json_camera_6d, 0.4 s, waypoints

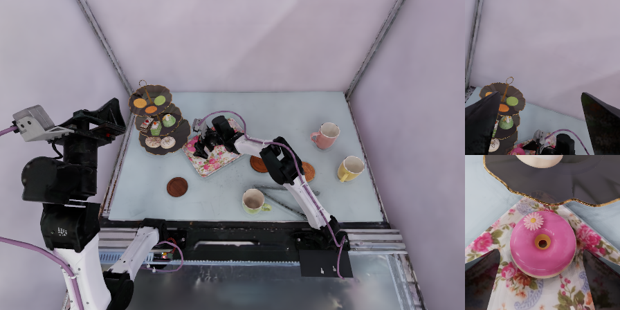R -162 -42 1098, -89 6 45, 20 -84 51, 84. L -303 -103 527, -14 -96 26, 92 -23 -33, 83. Camera 951, -2 -51 -86
{"right": {"position": [-0.162, -0.042, 1.098], "rotation": [-0.409, -0.541, -0.735, 0.197, -0.839, 0.508], "gripper": 0.084}, "left": {"position": [-0.303, -0.103, 0.527], "rotation": [-0.373, -0.188, -0.909, 0.917, -0.226, -0.329], "gripper": 0.083}}

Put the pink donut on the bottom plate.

{"right": {"position": [-0.172, -0.041, 1.106], "rotation": [-0.404, -0.551, -0.730, 0.222, -0.834, 0.506], "gripper": 0.084}, "left": {"position": [-0.309, -0.104, 0.538], "rotation": [-0.355, -0.213, -0.911, 0.919, -0.260, -0.297], "gripper": 0.084}}
